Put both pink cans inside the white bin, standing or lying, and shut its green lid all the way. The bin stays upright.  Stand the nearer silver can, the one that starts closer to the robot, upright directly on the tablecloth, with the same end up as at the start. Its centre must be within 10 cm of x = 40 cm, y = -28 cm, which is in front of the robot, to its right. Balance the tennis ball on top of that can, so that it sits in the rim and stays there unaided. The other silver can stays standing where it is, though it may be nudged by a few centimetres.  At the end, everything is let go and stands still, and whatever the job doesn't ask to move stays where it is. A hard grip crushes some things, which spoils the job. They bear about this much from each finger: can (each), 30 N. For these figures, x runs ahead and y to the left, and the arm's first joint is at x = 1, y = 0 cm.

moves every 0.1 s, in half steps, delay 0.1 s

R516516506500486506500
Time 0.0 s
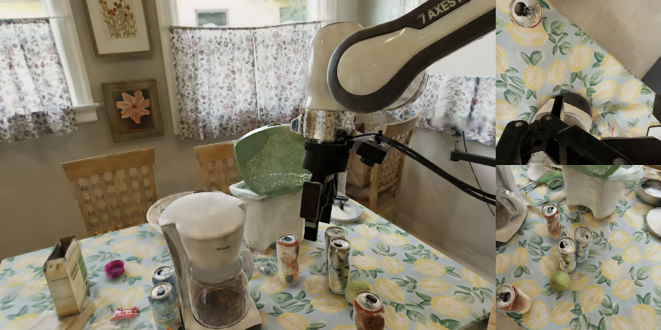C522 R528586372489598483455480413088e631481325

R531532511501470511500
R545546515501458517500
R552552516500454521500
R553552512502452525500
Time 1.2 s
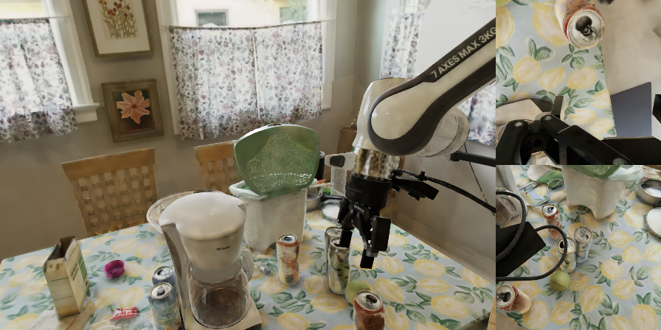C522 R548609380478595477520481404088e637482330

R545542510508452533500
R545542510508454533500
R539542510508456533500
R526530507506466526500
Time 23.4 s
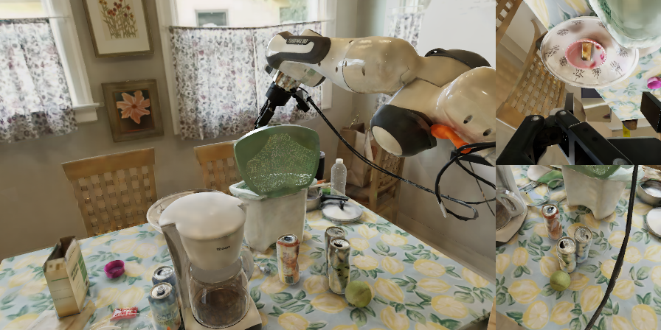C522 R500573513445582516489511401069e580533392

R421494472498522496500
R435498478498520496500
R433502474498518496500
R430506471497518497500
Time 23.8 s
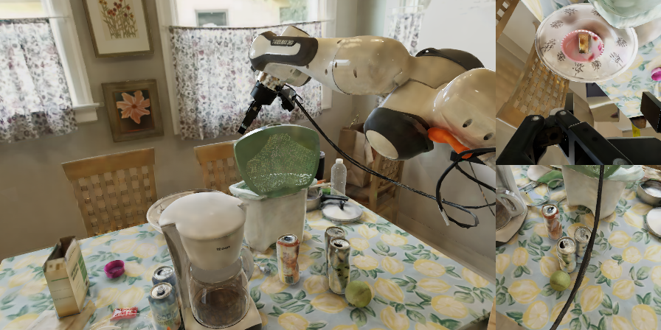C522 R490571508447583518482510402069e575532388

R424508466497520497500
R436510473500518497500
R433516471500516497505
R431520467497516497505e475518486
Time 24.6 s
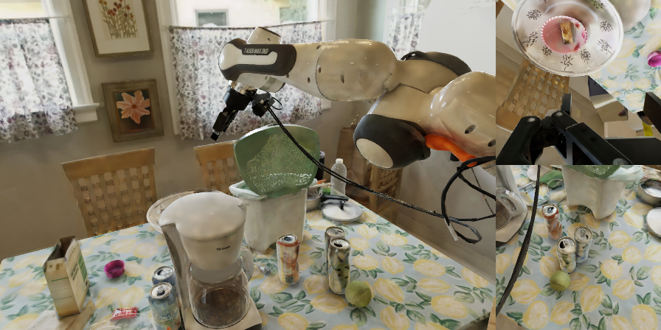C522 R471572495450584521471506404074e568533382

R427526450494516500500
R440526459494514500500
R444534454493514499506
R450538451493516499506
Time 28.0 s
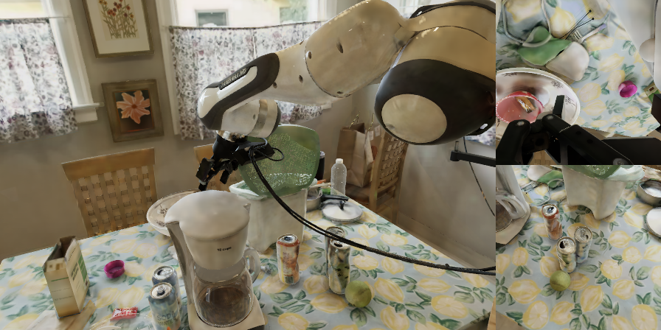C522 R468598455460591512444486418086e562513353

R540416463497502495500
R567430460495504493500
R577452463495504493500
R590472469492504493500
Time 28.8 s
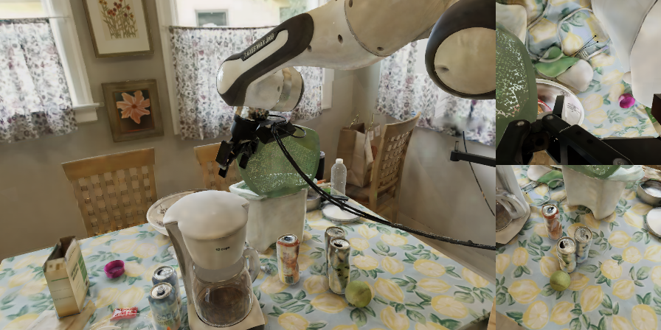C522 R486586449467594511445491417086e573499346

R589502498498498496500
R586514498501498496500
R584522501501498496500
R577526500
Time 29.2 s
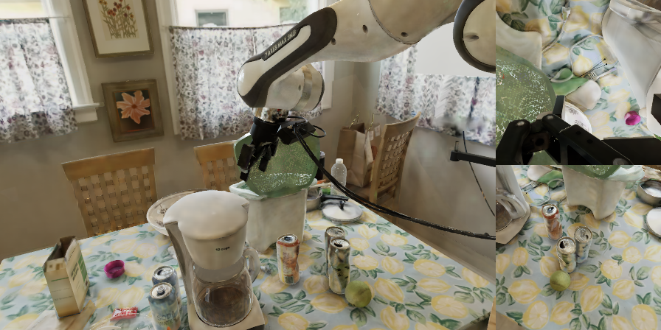C522 R500590448471595509446492416086e580495345

R569538496503500497500
R563546494504500495500
R556548493504500495500
R549556492505500494500
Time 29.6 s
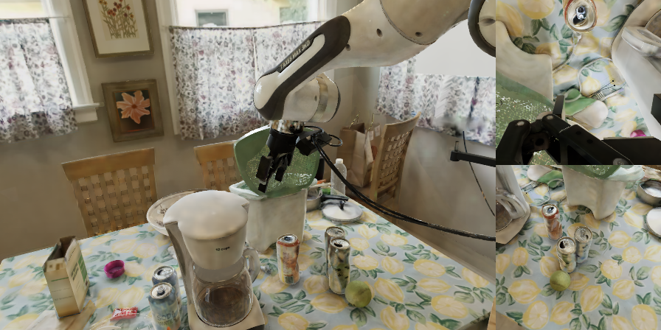C522 R511598446475596508447493416086e583493345

R543560493505500494500
R539560494505500494500
R530566496505500494500
R524570500505502494500
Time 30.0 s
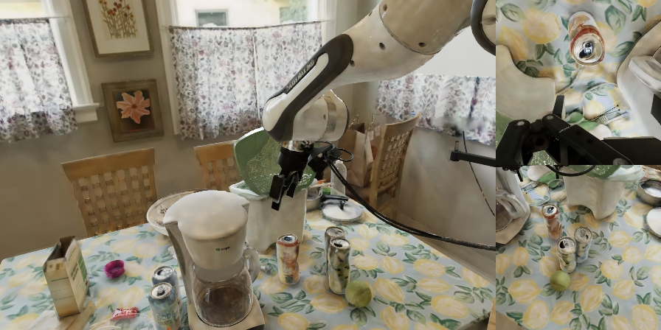C522 R518610442480598507448496414086e582493345

R518572507507502495500e468522512
R510554516507504498500e473520513
R503546524506504500500
R498538530504506501500
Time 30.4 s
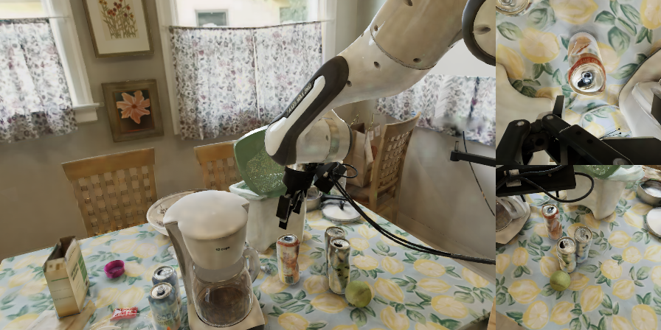C522 R522621437484598507450498413086e580495345

R492534533505506504500
R491532535505506504500
R491528535506506502500
R490522536506506502500
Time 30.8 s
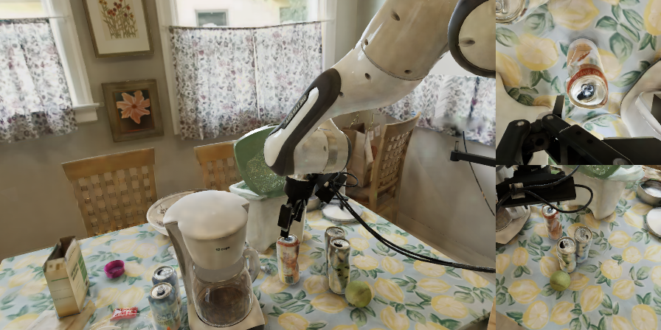C522 R523626437485599507450498413086e577497347

R490516536506506502500
R487514536505506504500
R487514536505506504500
R487514539506506505500
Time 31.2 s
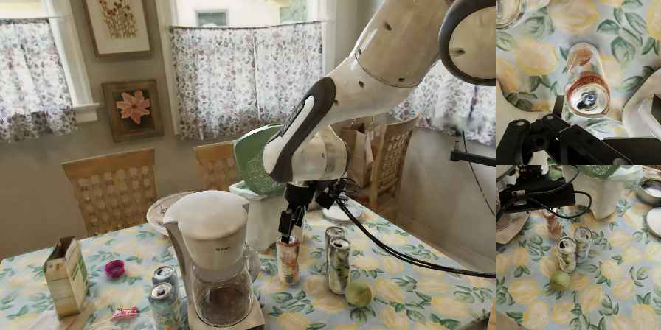C522 R523630436486599507451498413086e575498347

R487508539507506504500
R487502539506506502500
R486498538505506504500
R486496538505506504500
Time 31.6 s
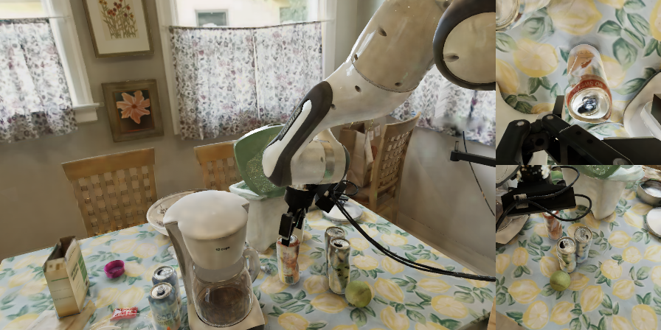C522 R523632437486599507451499413086e574499348

R487496536505506504500
R487496536505506504500
R491498532505506504500
R493500523
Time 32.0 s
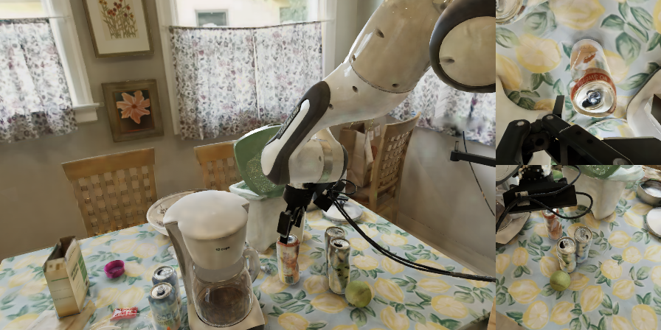C522 R522631439485598508449499414086e573500348

R495502512
R497502503
hold
R500498497
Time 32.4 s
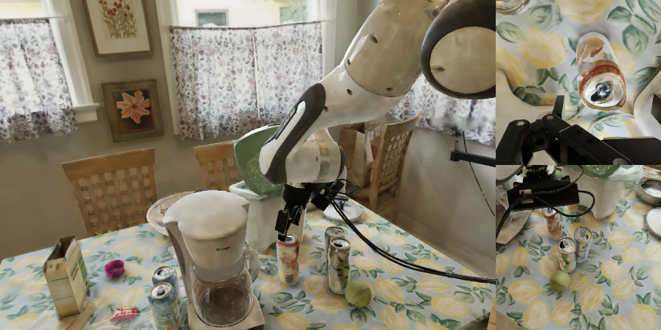C522 R521632442484598510448500415086e572501349

R501496496
R503496497
R503496497
R503496497
R503496497
R501496496
R501496496
R501496496
R501496496
R501496496
R503498497
R503498497
R504500495
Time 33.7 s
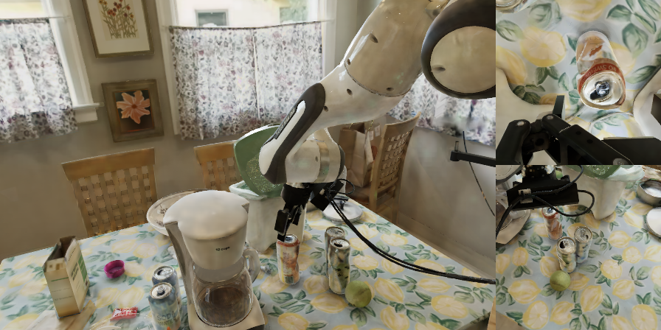C522 R521631442484598510448500414086e572501349

R503500497
hold
hold
hold
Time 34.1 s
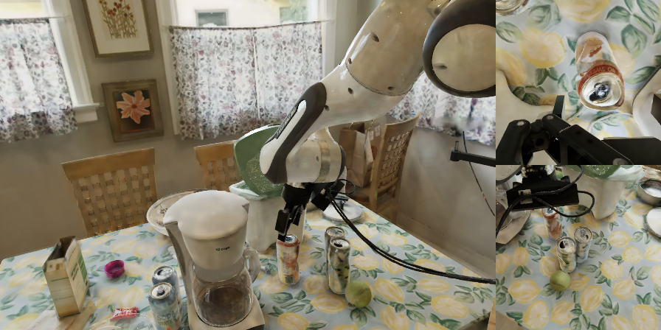C522 R521631441484598510448500415086e572501349

hold
R500510500
R500520500
R499526502
R496530505
R495532509
R495534512
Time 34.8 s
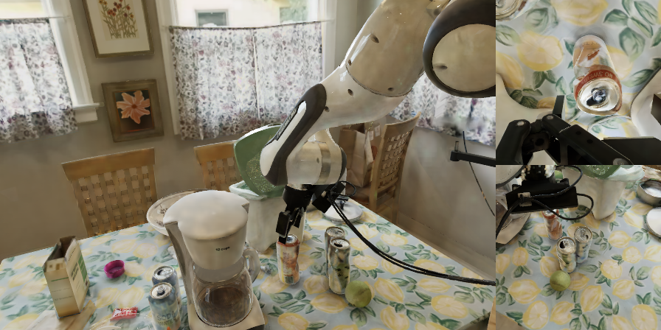C522 R521633440484598509448499415086e572501349

R497536513
R497534516
R495528515501500498485
R494524516501500498485
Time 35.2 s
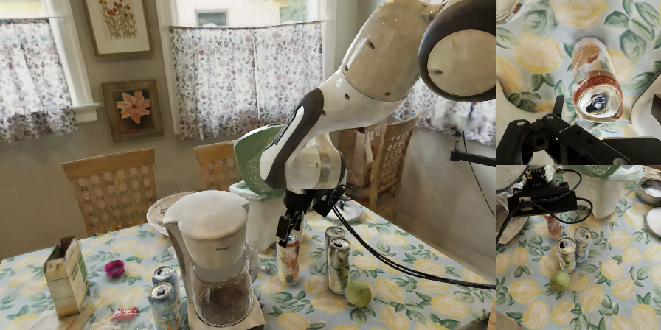C522 R522635440484598509448499414084e571502349

R493518518501500498488
R491516516
R491516516
R491516516
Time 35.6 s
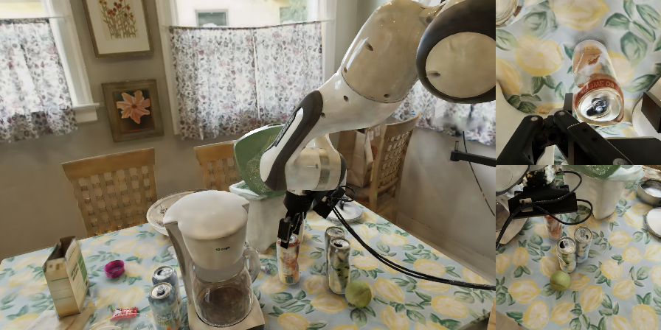C522 R522636440484598509448499414071e571503350

R491516516
R494512513
R495508509
R497502503
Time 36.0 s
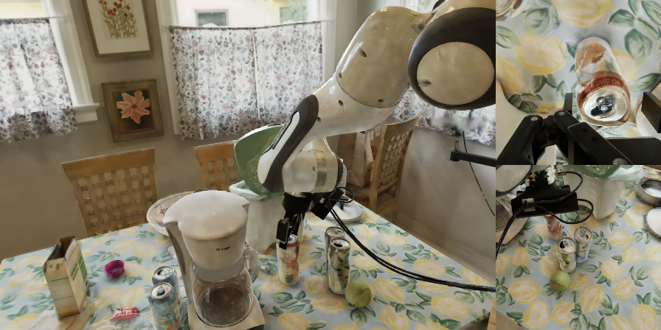C522 R521638441485598509448500415071e569504351

hold
R500496497500500503484
R501496498500500503484
R503496497499500502487
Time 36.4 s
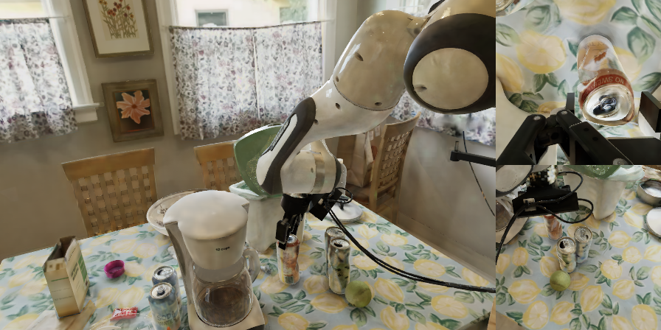C522 R521639442485598510448500414062e568505351

R504496495
R502496494
R502496494
R502496494
R502496494
R502496494
R502496494
R502496494
R502498494
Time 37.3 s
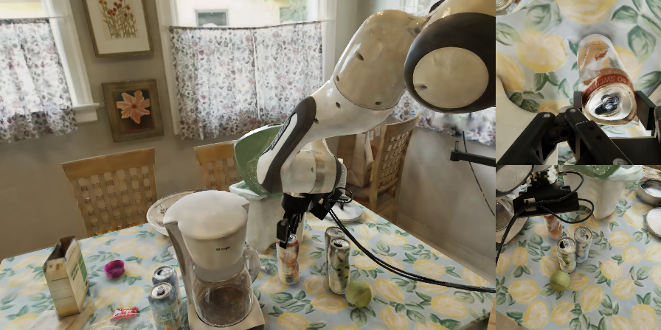C522 R521638442484598510448500415055e568505351

R501498496
R501500496
hold
R510454504
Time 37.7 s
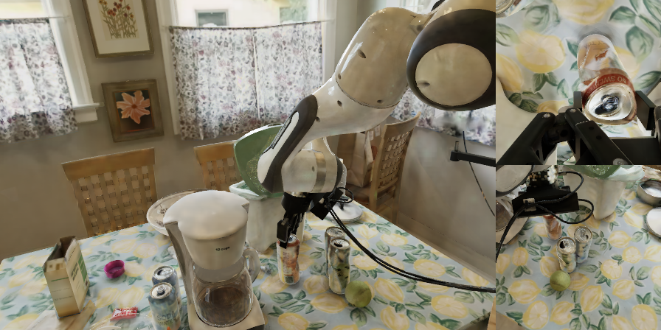C522 R521638442484598509448500415055e570504351

R516406509499498502500
R532364517497498503500
R543340521496500505500
R535382509493502505500
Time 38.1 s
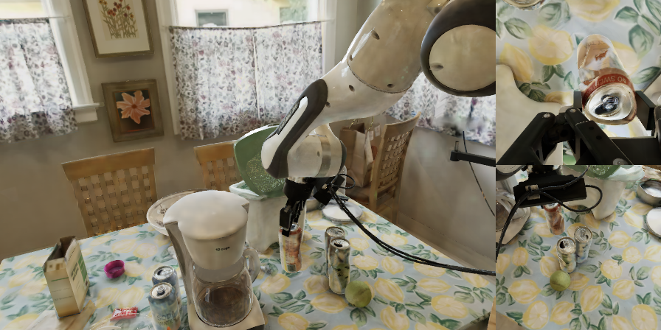C522 R524627445484598509451500413055e574500350

R522430496495504503500
R508476488
R499502489
R495510493502504494500
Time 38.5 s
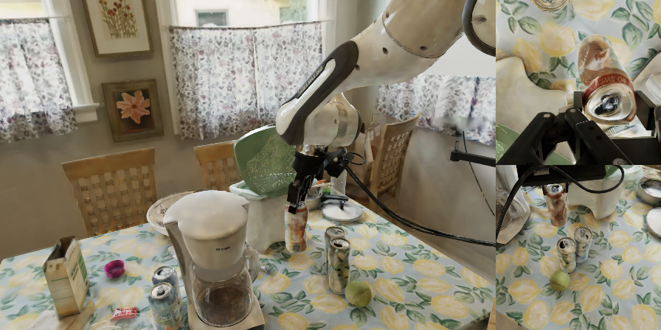C522 R528614446480598506452495412055e584493349

R494506498502504494500
R496502505504504495500
R500502513503504497500
R503502515
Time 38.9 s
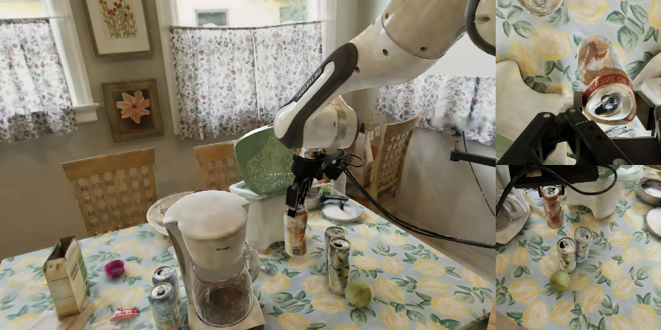C522 R527615444482598506451496413055e584493348

R501500514
R498498511
R493498508
R495498503
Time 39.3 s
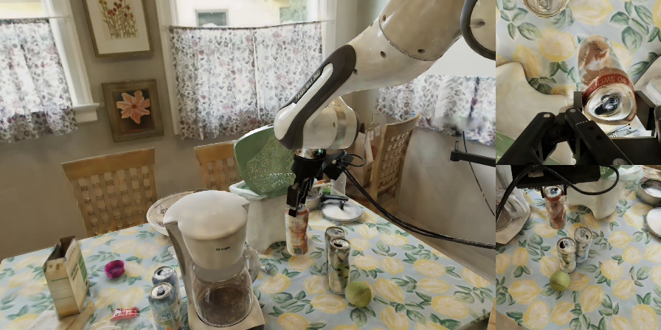C522 R528615445483598507450497413055e583493348

R496500502
hold
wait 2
R519460511499498502500
R539422526497496503500
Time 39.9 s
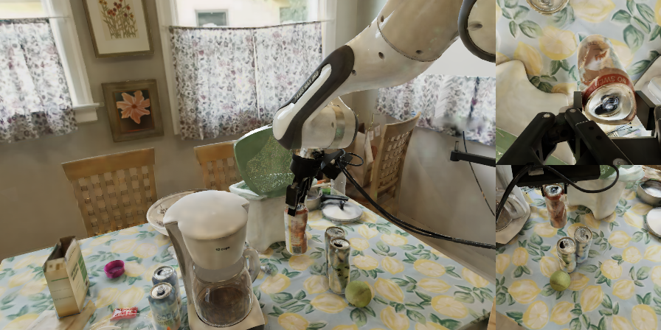C522 R527615446483598507450498413055e583493348

R562388538496494505500
R575368539491492508500
R585368539488492508500
R591378542488488508500
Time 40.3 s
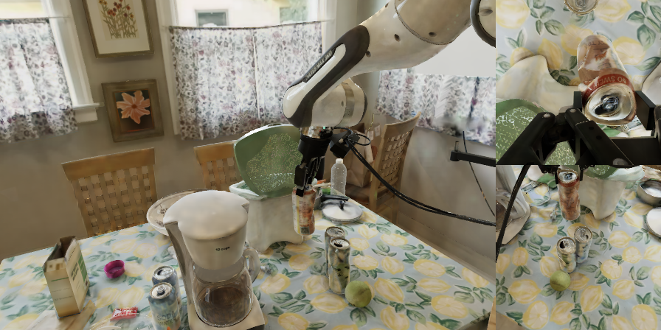C522 R535602454483598508451499413055e589491349

R587404543489486506500
R581428544492484503500
R574446543493484502500
R549466526494486500500
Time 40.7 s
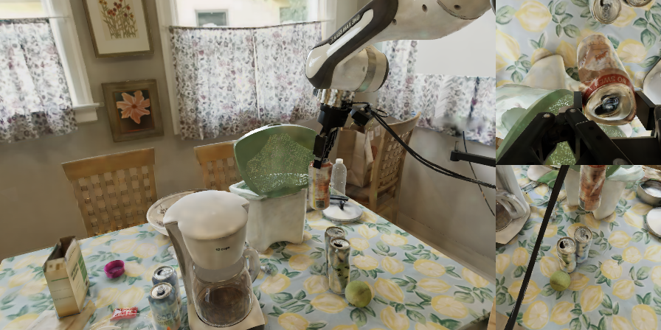C522 R548587463480598504453494412055e597488352

R545474534496488499500
R547478543496488499500
R555480556496486499500
R542486547494488500500
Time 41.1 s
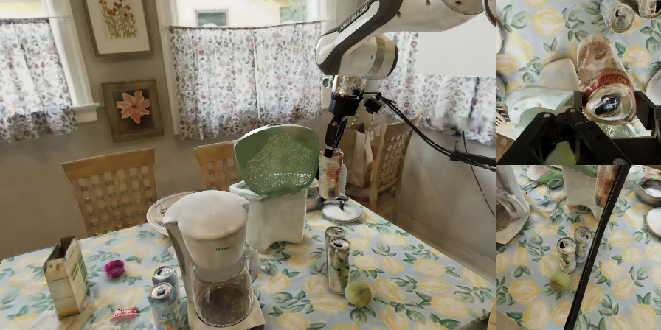C522 R557582469480598503456493411055e597489354

R541490554496488502500
R537492561495488503500e479534558
R541490572495486506500
R533494557496488505500
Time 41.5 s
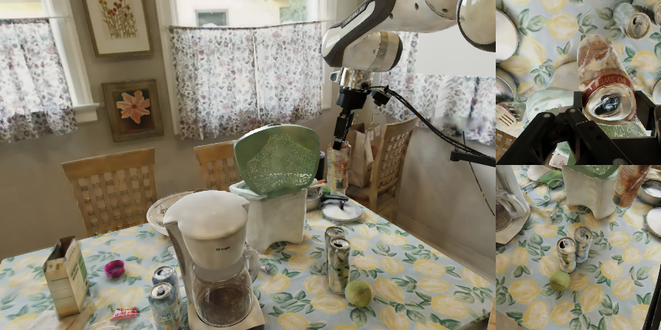C522 R564580477480598501458492410055e594492360

R525492566495488509500
R512492574495488515500
R508488589496488517500
R508494570497490513500
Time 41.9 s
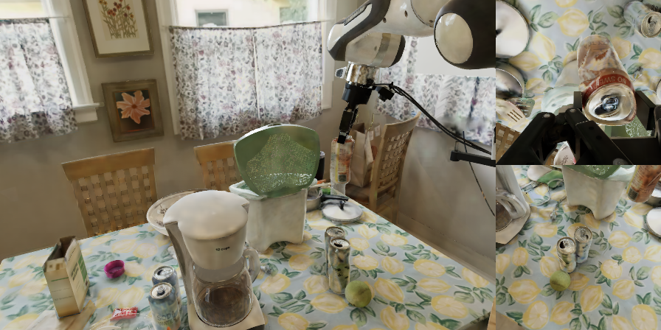C522 R568579487475597499460489409055e593498369

R490494573497490519500
R466490573495490527500
R453484579494490532500
R445486579496490536500
